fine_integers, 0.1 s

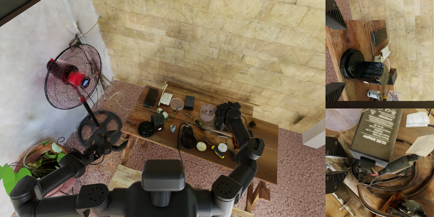R 551 -416 30, 3 -4 -100, -91 -41 -1, 26. L 423 247 140, 70 -58 -42, -64 -77 0, 99. Camera -98 0 1244, 55 -1 -83, 0 -100 1
55095,-41615,2952,26183,-16981,724,2564,42344,24674,13962,22401,-8104,14242,9863

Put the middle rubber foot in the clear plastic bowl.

55056,-41722,1512,26171,-16923,681,2638,42336,24666,13953,22392,-8095,14239,9789
